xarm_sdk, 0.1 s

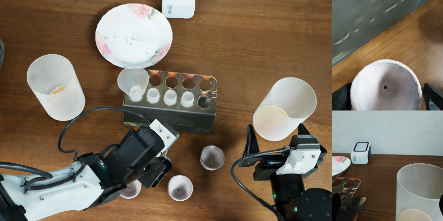R 245 -238 183, 99 7 -9, 6 -100 -4, 99. L 240 -3 33, 46 -39 -80, -66 -75 -2, 70. Camera 4 3 856, 38 -4 -92, 1 -100 4
right.set_servo_cartesian([244.9, -237.8, 183.4, -154.5, -84.1, -21.8])
right.set_gripper_position(850)
left.set_servo_cartesian([239.9, -2.8, 33.3, -178.9, -37.1, -41.8])
left.set_gripper_position(601)

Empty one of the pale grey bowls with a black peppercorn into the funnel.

right.set_servo_cartesian([244.9, -237.8, 183.6, -154.5, -84.1, -21.8])
left.set_servo_cartesian([239.9, -2.9, 33.2, -178.9, -37.1, -41.8])
left.set_gripper_position(558)
